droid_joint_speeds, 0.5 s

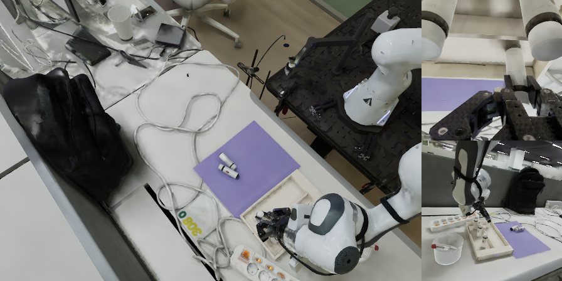R joints 52 48 -39 -110 -8 138 117, 588 32 70, 1 -59 -81, 100 -1 2, 23. Camera 847 67 1041, -29 -33 -90, -76 65 1

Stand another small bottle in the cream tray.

[-0.01, -0.01, 0.01, 0.00, -0.02, 0.00, 0.01, 1.00]
